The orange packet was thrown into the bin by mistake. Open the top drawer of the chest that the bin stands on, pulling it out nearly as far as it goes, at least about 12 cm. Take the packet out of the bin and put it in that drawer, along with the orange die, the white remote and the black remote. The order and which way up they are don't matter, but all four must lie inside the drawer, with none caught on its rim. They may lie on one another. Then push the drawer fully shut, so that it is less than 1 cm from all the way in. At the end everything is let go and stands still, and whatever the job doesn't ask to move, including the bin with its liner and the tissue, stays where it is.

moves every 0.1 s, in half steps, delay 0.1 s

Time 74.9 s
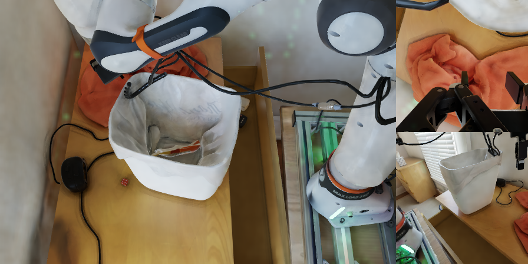C559 R458698413516596523415525454051e558597368

R423508440505514502500
R424510438508516503500
R420512428510518505500
R432512437507514502500
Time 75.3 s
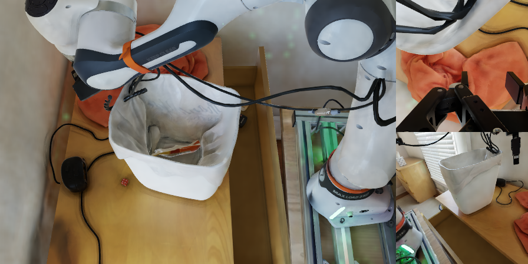C559 R448698403515595529411525463051e553600367

R433516429506514504495
R435518427507516506495
R434520419509518507500
R444520430506514504500e447532480
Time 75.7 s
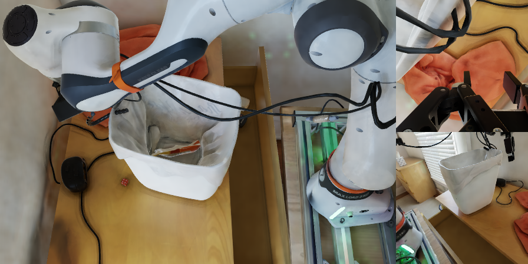C559 R442698395514593533408524470046e549602365

R448526422507516506500
R451530420509518507500
R451534414513522510500
R459532430509518507500
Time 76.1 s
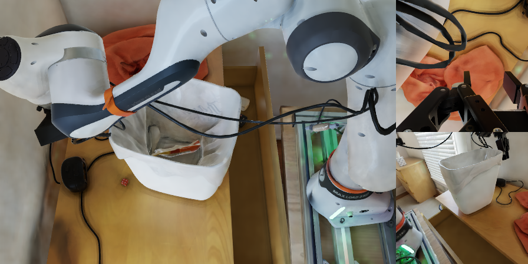C559 R436700382511592538404520481046e544605361

R467542427509520507495
R473548427510522509495
R477556419513526510500
R487568419514530509500
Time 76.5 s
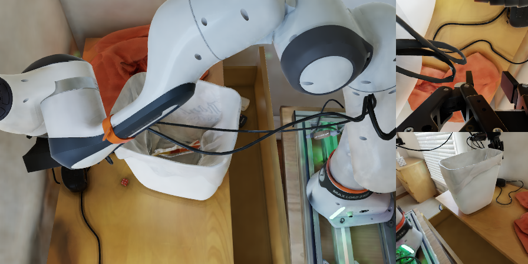C559 R433703373510590543402515491041e541607358

R499578421514532509500
R504580434513532506500
R514586447512534504500
R524592458513536501500
